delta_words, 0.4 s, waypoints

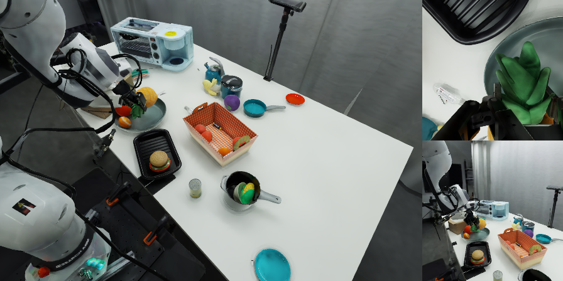R -300 581 686, 30 93 22, -93 24 29, 49. Camera 698, 0 75 66, 100 0 0

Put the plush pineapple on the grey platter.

R left 7 down 43 away 18 tipaway 1 cw 5 tipleft 1 close 40
